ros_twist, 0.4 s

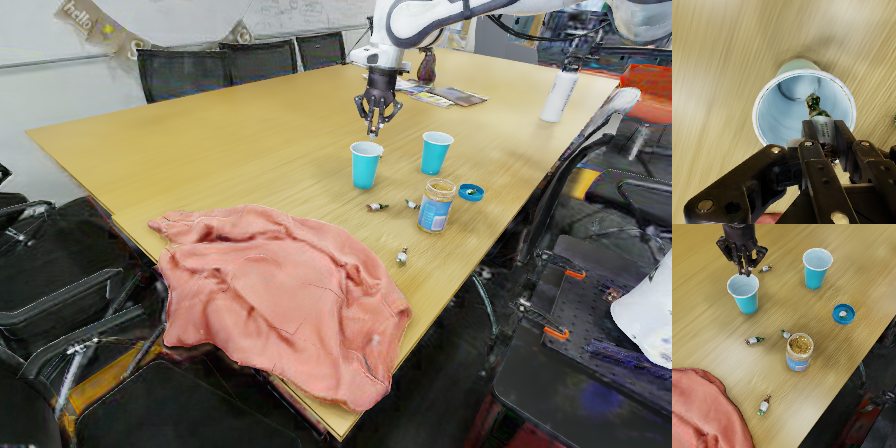R 715 -109 170, 0 9 -100, -95 -32 -3, 18. Camera 252 697 533, 46 -65 -60, -79 -61 5

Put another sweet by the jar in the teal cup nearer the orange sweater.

twist: {linear: {x: 0.000, y: 0.001, z: -0.030}, angular: {x: 0.00, y: 0.01, z: 0.00}}
gripper: {position: 0.000}
